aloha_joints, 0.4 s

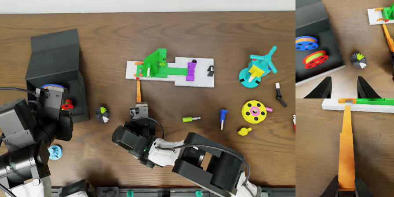R joints 65 121 55 13 46 46, 295 85 27, 83 7 -55, 7 -100 -3, 15. L joints 19 49 59 -61 19 24, 232 277 266, 66 -9 -74, -15 -99 -2, 27. Camera 42 40 915, 33 2 -94, 0 -100 -2
[0.337, 0.861, 1.026, -1.065, 0.331, 0.413, 0.29, 1.138, 2.118, 0.962, 0.232, 0.800, 0.799, 0.16]

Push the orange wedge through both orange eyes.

[0.335, 0.879, 1.028, -1.070, 0.334, 0.416, 0.29, 1.173, 2.194, 1.101, 0.063, 0.890, 0.956, 0.00]
